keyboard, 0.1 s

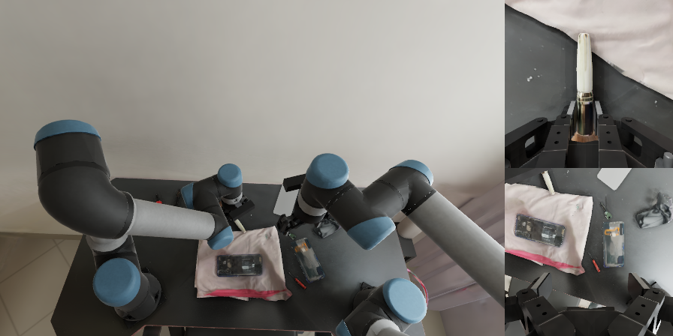R 154 754 318, -2 100 0, 96 2 29, 85. L -52 1040 491, -1 100 0, -81 -1 -58, 18. Camera 1065, 2 82 57, 100 -2 0

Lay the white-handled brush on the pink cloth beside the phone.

L> r11 x18
